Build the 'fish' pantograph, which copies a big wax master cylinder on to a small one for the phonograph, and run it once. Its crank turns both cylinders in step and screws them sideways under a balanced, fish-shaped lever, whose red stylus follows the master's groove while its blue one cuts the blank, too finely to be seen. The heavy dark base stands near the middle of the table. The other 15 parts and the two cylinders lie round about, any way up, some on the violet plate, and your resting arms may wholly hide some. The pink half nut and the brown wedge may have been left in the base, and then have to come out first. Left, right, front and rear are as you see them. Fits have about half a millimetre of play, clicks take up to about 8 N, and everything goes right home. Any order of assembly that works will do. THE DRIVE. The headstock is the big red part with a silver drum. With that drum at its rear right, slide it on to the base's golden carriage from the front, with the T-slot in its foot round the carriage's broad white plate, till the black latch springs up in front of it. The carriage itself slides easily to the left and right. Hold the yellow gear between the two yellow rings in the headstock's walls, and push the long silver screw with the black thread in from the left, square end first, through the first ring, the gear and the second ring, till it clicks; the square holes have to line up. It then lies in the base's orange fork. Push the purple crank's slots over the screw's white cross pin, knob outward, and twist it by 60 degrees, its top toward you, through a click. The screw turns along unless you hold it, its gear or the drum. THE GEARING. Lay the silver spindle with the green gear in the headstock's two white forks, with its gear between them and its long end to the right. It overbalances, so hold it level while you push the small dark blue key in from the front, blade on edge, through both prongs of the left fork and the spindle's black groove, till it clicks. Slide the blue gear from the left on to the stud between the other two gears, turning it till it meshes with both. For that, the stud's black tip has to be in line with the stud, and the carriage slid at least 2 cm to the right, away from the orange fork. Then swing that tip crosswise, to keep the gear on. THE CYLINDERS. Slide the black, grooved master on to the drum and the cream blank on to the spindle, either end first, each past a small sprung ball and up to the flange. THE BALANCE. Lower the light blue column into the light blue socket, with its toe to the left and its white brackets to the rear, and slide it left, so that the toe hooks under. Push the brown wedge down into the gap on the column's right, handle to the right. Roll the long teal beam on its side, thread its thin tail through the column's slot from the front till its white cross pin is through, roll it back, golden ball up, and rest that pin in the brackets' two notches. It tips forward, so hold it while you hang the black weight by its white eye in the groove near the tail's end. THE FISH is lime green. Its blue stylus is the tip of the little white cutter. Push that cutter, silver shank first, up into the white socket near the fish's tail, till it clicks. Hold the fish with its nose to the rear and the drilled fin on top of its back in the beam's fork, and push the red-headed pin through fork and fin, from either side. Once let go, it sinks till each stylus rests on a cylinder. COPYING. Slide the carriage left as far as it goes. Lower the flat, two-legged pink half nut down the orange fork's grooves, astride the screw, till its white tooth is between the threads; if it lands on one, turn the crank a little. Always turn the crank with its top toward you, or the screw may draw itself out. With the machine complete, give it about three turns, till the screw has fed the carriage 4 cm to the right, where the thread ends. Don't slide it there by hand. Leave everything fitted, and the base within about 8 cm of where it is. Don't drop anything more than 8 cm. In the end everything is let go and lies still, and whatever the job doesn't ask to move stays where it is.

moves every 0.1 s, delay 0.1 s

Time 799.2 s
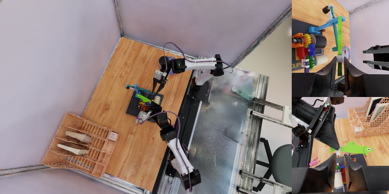C573 R516755336457513411410502543020 L510767326443533575524419554013

R499502500 L501503500
R499502500 L501503500
R499502500 L501503500
R499502500 L501503500
R499502500 L501503500
R499502500 L500503500
R499502500 L500503499
R499502500 L500503499
R495509513501505498507 L489507489498497498490
R491516525502510498507 L479511479498495497490
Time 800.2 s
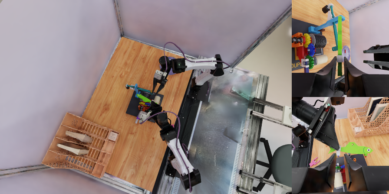C573 R516755336457513411410502543021 L510767326444533576524419554013

R487523536502515497505 L470515470497493495490
R488529540503517496500 L472518465497494494490
R489529541503518497500 L477521464497495493490
R490526541504517499500 L480523464497496493490
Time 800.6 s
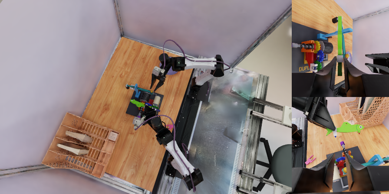C573 R513761346446516417417506555026 L499769317438536570516419556013

R492526542504518499500 L483524464498496493490
R493525542504518500500 L485524463498496492490
R494526542505517500500 L487523463499496492490
R496526542505517500500 L490520465500496493490
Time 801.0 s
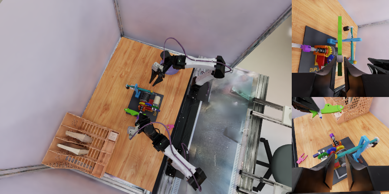C573 R512769359433521428428508569026 L490773305434540564506419558013

R498525543505517500500 L493520468500497493490
R500526542505517499500 L496519471500498493490
R502525542505517499500 L498518474500498493490
R504525542505517499500 L500517477501498494490
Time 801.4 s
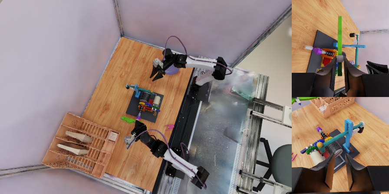C573 R512777371423525441441508580026 L485776294432543559498418557013

R505526541505517499500 L502517479501499494490
R508527541505517499500 L504514487500500495490
R509526541505517499500 L505511494500502496490
R510525540505517498500 L507510500499503497490
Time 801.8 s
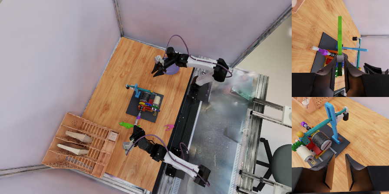C573 R515785383415529456456508590026 L483779287431544557492417555013

R512525540505517498500 L507509501499503498490
R515526539505517498500 L507509501499502498490
R516527538505517498500 L506509500
R518527537505517497500 L505508500
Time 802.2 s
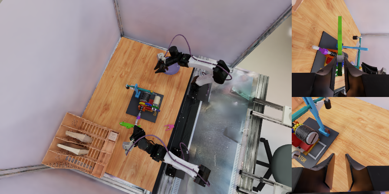C573 R519792395410533472473508596026 L483779287432545558493417556013

R519526536505517497500 L503505500
R520525535505516497500 L502502500
R523526534505517497500
R525526533505517497500
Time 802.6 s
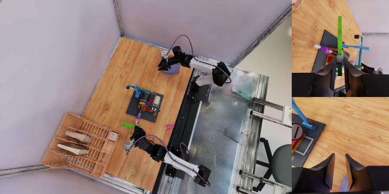C573 R526800405408538488490507599026 L484781287433546558492418556013

R525526531505516496500
R527526530505516496500
R528526529505517496500
R528526526504516496500
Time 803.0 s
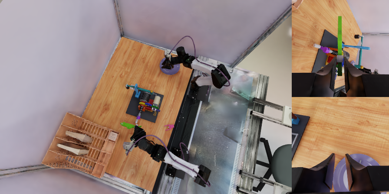C573 R534808413410542504507506600026 L485781287433546558492418556013

R526523522504514496500
R522518519504512497500
R519516516504510497500
R516514513504509497500
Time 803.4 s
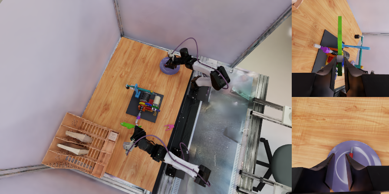C573 R542815419413546517522505597026 L485781287433546558492418556013

R510509510504506498500
R509508508504505498500
R509508507504504499500
R510509507503505498500
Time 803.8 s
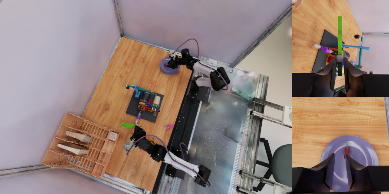C573 R546817421415548523528504596026 L485781287433546558492418556013

R510509507503505498500
R509508507503504498500
R509508506503504498500
R508508505502504499500
